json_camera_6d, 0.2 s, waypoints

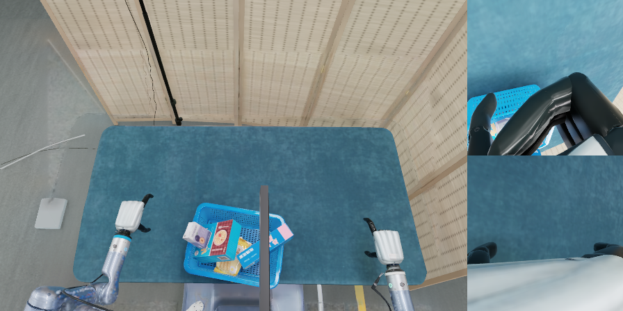R 469 283 1084, -35 -3 94, -6 -100 -5, 106, tips -12 68 138, -18 161 138, -24 80 86, -35 82 68, -53 81 63. L -307 210 1123, 47 13 88, 6 -99 11, 105, tips 5 63 140, 16 158 140, 23 76 89, 35 81 71, 51 82 61. Camera 1273, -1 -47 -88
{"right": {"position": [0.469, 0.283, 1.084], "rotation": [-0.934, 0.076, -0.349, -0.062, -0.997, -0.050], "gripper": 0.106, "thumb": [-0.012, 0.068, 0.138], "index": [-0.018, 0.161, 0.138], "middle": [-0.024, 0.080, 0.086], "ring": [-0.035, 0.082, 0.068], "little": [-0.053, 0.081, 0.063]}, "left": {"position": [-0.307, 0.210, 1.123], "rotation": [-0.883, 0.001, 0.469, 0.060, -0.992, 0.115], "gripper": 0.105, "thumb": [0.005, 0.063, 0.140], "index": [0.016, 0.158, 0.140], "middle": [0.023, 0.076, 0.089], "ring": [0.035, 0.081, 0.071], "little": [0.051, 0.082, 0.061]}}

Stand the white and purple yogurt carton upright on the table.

{"right": {"position": [0.469, 0.283, 1.084], "rotation": [-0.934, 0.076, -0.349, -0.062, -0.997, -0.050], "gripper": 0.106, "thumb": [-0.012, 0.068, 0.138], "index": [-0.018, 0.161, 0.138], "middle": [-0.024, 0.080, 0.086], "ring": [-0.035, 0.082, 0.068], "little": [-0.053, 0.081, 0.063]}, "left": {"position": [-0.282, 0.209, 1.129], "rotation": [-0.876, 0.018, 0.482, 0.090, -0.976, 0.201], "gripper": 0.105, "thumb": [0.005, 0.063, 0.140], "index": [0.016, 0.158, 0.140], "middle": [0.023, 0.076, 0.089], "ring": [0.035, 0.081, 0.071], "little": [0.051, 0.082, 0.061]}}
